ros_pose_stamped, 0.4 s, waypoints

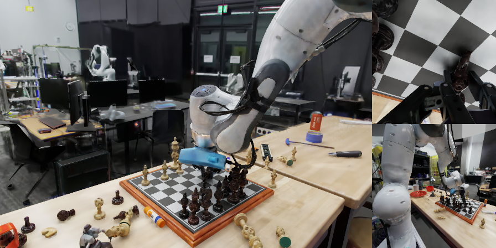R 565 -111 38, 19 -33 -92, 87 49 0, 25. Camera 58 465 412, 72 -65 -24, -67 -74 3
pose: {position: {x: 0.5652, y: -0.1111, z: 0.0380}, orientation: {x: 0.495, y: 0.847, z: -0.097, w: 0.169}}
gripper: {position: 0.0246}

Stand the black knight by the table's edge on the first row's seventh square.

pose: {position: {x: 0.5608, y: -0.1195, z: 0.0719}, orientation: {x: 0.535, y: 0.826, z: -0.045, w: 0.174}}
gripper: {position: 0.0001}
